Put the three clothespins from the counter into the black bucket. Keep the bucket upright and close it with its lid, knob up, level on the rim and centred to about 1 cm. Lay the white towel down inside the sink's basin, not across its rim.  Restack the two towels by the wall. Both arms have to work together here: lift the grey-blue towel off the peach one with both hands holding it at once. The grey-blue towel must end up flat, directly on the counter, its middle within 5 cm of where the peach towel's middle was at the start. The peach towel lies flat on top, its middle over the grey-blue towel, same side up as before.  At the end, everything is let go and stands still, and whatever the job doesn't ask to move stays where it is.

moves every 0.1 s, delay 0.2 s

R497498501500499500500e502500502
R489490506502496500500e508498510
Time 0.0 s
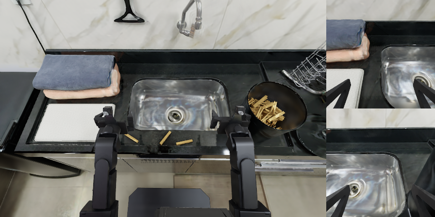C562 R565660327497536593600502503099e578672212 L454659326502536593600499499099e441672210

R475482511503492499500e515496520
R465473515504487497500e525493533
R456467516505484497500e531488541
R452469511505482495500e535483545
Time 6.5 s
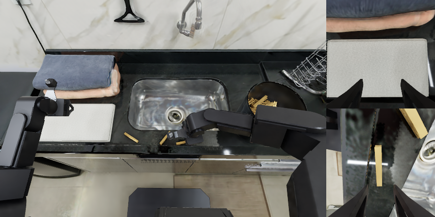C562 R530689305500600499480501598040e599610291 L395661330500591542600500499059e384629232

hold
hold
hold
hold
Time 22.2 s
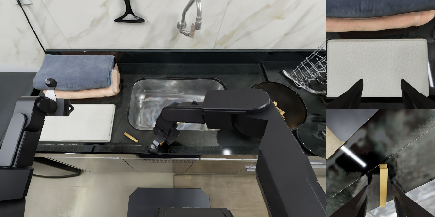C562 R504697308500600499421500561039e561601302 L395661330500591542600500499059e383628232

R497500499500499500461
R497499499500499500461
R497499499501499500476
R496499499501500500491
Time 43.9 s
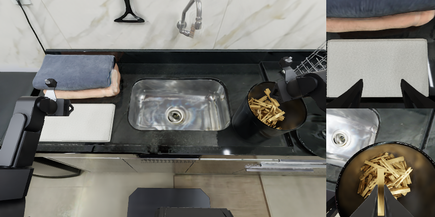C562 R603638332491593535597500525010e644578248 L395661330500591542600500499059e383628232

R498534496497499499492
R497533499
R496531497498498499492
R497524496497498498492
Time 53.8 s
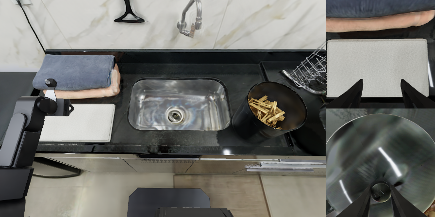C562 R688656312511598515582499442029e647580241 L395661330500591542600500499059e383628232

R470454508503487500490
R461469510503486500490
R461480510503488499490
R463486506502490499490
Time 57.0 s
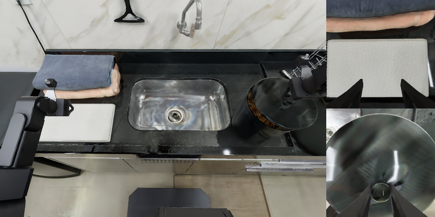C562 R612634326499598519600500505029e644571247 L395661330500591542600500499059e383628232

R493495501e498492502
R496495500e499492500
R499494500
R498495501
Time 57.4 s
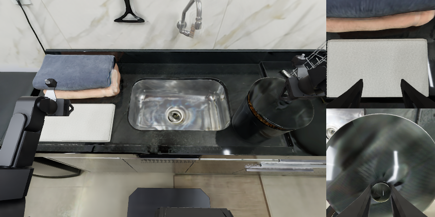C562 R610634327498598519600501506029e643570249 L395661330500591542600500499059e383628232

R498496500
R499496500
R499498500
hold
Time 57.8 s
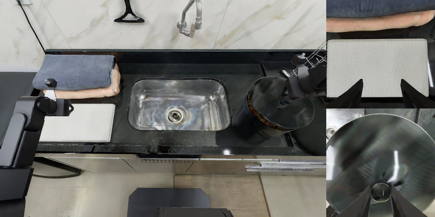C562 R610633327498598520600501507029e643569249 L395661330500591542600500499059e383628232

hold
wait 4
R501503500
R502506500
R502509499
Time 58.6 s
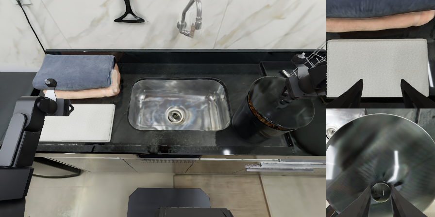C562 R609632327498598520600500507029e643569249 L395661330500591542600500499059e383628232

R503512499
R503513498
R503513497
R503514497
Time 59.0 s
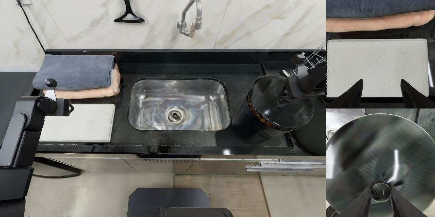C562 R609633328498597522600500508029e643569249 L395661330500591542600500499059e383628232

R503514498
R502513497
R503511497
R502510498
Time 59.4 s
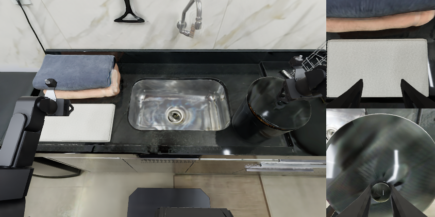C562 R609636327498598522600500508029e643570249 L395661330500591542600500499059e383628232

R503509498
R502508498
R502508498
R502508498
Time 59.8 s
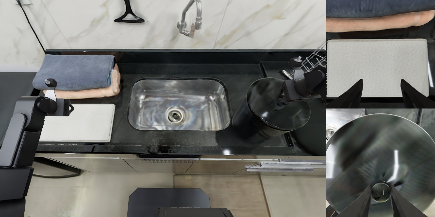C562 R609636327498598522600500508029e643570249 L395661330500591542600500499059e383628232

R502507498
R502505499
R502502501
hold
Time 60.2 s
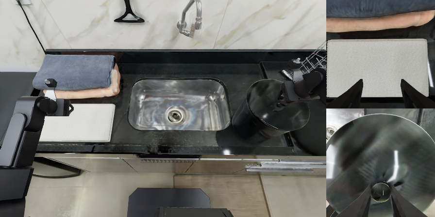C562 R609638327498598521600500508029e643570249 L395661330500591542600500499059e383628232

hold
hold
hold
R500500500500499500522 L508504500498500501500
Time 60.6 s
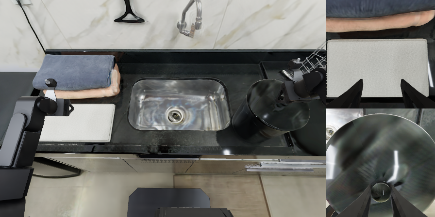C562 R610638327498598521600500508029e643571249 L395661330500591542600500499059e384628232

R500500500500499500522 L515508499496499503500
R500500500500500500520 L529511501493500505500
L543513503492502504500e506498525
L545512505493503503500e505494527
L538512501491503505500
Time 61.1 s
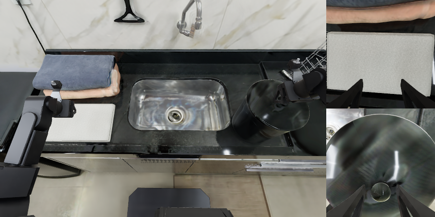C562 R610638327498598520600500508049e643571249 L400665328493594533600506504059e385629236

R500499500 L536512502491500506500
L545516503491501504500
L533511502495503501500e503484527
R500492500 L525508501494503504500
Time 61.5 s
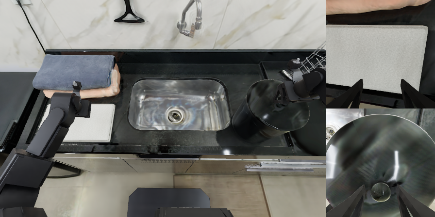C562 R610638327498598520600500508050e643571249 L413670328486597520599514504059e388628246

R500484500 L521509499492499507500
R500479501 L534513502490501507500e515468549
R500480504503500500500 L523510502493501505500e512475536
R500472503503500500484 L516513503496502505500
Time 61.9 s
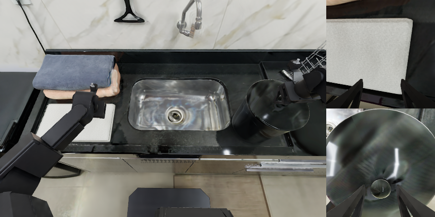C562 R610637326498598518600500508050e643570249 L425675327481598510598519503059e391621258

R500463501502500500484 L515520500495499504500
R499455505504500500491 L519526499493499504500
R499459504504500500500e499481493 L518518502496501502500e517497521
R500467503503500500500e498481494 L507508504e508490514
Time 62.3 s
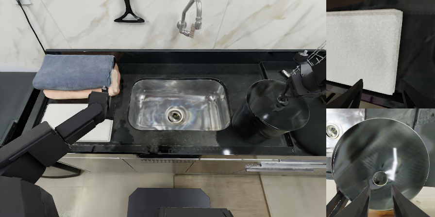C562 R610628326498598517600500508033e643567248 L432681327476597502597524501059e396617269

R500474500 L497503504
R499482500 L496505501
R498484500 L498506500
R499485501 L500507499e503488509
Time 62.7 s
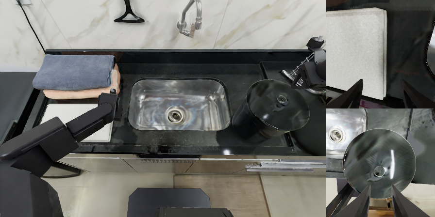C562 R610616327499598520600499508033e642562246 L437685328475597501597525499059e401616274

R499489502e497486498 L500506498e503484511
R499489502e497485498 L496498503500501503500
R502488501 L497496503
R501489501 L497500501
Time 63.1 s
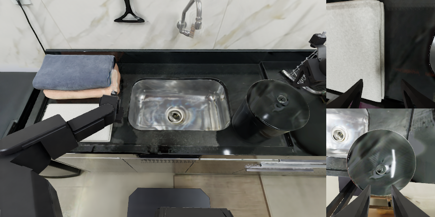C562 R609613327498598520600500508033e642559246 L437687327475597499597525499059e402613276

R501489500 L497500500e501487507
R500489501 L497500500e502484509
R500491501e497488498 L494496504501501503500
R499494501e497489498 L498499501
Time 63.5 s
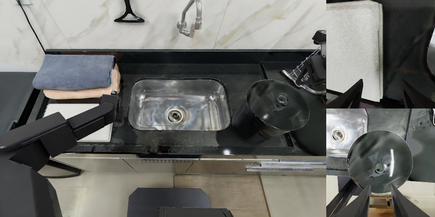C562 R610610327499598520600499508033e641557246 L437687327476597499597524499059e402611278

R501494501 L500502499
R501497501 L500502498
R501497501
R501497501
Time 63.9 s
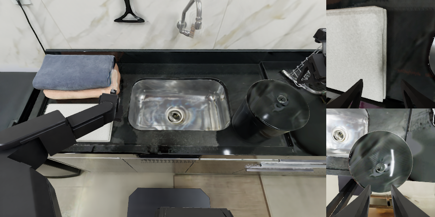C562 R609609327499598520600500508033e641555245 L437686328474597500597526499059e402609279

R501496501
R500497501
hold
hold
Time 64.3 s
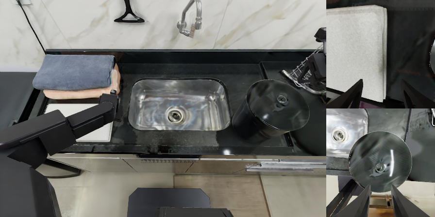C562 R610609327499598520600500508033e641555245 L436687328474597500597526499059e402609279

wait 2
L499501500
L498503499
L497505498
L497508496
L497509495e501495503
